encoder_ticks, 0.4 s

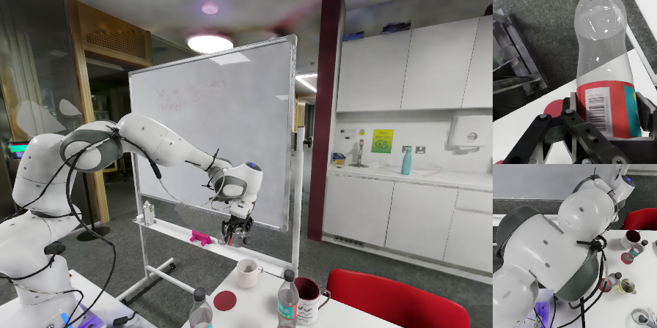R joints -66 27 27 -102 2 116 78, 477 -374 191, 2 28 -96, 86 -49 -12, 59. Camera -166 -787 668, 86 47 -20, 48 -88 0
1294,2352,2350,888,2071,3365,2936,59

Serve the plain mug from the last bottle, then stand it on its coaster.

1386,2247,2287,780,1852,3406,3109,19
